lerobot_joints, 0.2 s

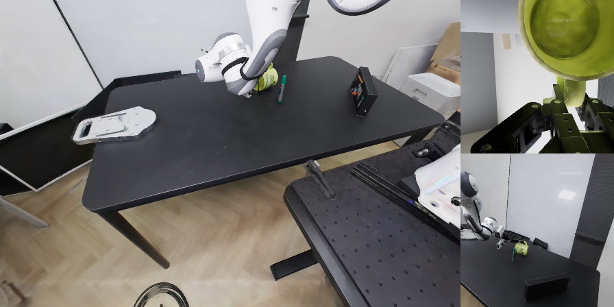R joints 47 67 -22 -75 -57 102 136, 689 122 128, 36 -91 -19, 93 37 1, 18. Camera -55 535 457, 65 -21 -73, -32 -95 -2
{"j1.pos": 46.8, "j2.pos": 66.9, "j3.pos": -22.1, "j4.pos": -74.8, "j5.pos": -57.5, "j6.pos": 102.0, "j7.pos": 135.7, "grip.pos": 20}

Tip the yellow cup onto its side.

{"j1.pos": 46.5, "j2.pos": 68.7, "j3.pos": -22.1, "j4.pos": -73.6, "j5.pos": -57.5, "j6.pos": 102.1, "j7.pos": 135.9, "grip.pos": 0}
